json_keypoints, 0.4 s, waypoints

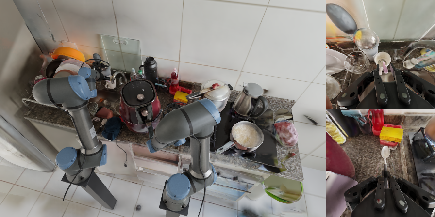R 508 -178 59, 62 4 -78, 6 -100 0, 12. L 677 396 144, 65 0 -76, -1 -100 0, 38. Camera -301 -312 1227, 59 15 -79, 25 -97 0
{"right": {"points": [433.4, -182.7, 152.6, 506.9, -162.1, 58.7, 508.9, -194.3, 58.7]}, "left": {"points": [599.0, 396.3, 235.0, 676.5, 367.1, 143.4, 676.9, 424.8, 143.6]}}

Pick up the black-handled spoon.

{"right": {"points": [426.2, -182.3, 162.7, 500.1, -168.1, 68.7, 501.3, -188.1, 68.8]}, "left": {"points": [584.1, 397.9, 256.8, 661.5, 368.5, 165.2, 661.9, 426.6, 165.3]}}
